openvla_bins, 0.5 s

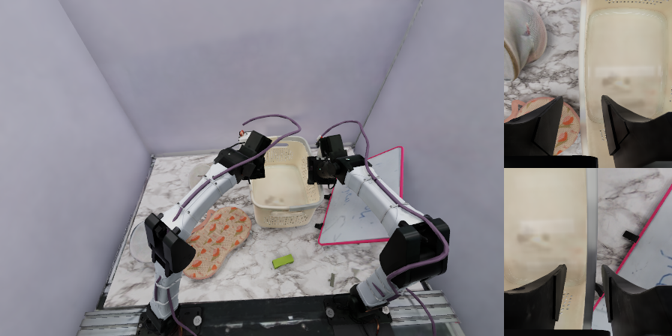R 248 48 800, -4 7 100, 100 -2 5, 46. L -8 17 764, 2 -8 100, 99 -10 -2, 51. Camera 822, -3 -65 -76

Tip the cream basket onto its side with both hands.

127 116 138 116 128 127 129 128 128 128 128 128 128 140
